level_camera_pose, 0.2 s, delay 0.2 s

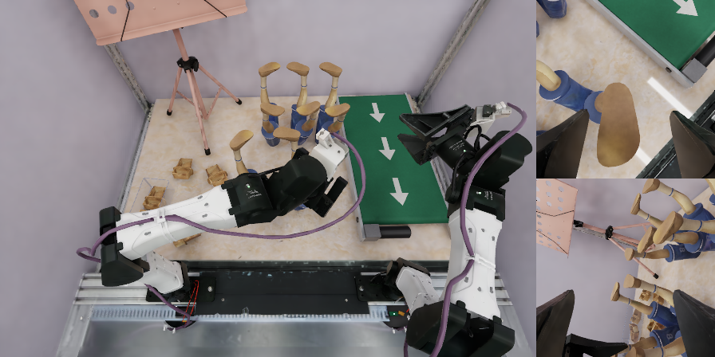R 303 502 419, -43 2 90, 33 93 14, 93. L 104 584 314, 62 51 60, 70 -1 -72, 74. Camera 860, -3 87 50, 100 4 0
R576626355457502590533593514093 L526646328562551560570499428074

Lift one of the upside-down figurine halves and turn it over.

R576625355457501590533593514093 L526644329562547562571501429074
